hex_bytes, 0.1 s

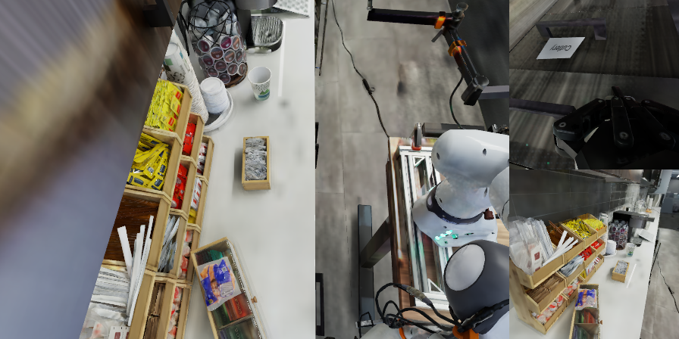R 48 1080 -69, -51 81 31, -25 20 -95, 0. Camera 932, -11 88 46, 99 12 0

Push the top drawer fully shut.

8008008007FE7FE7FAFFF
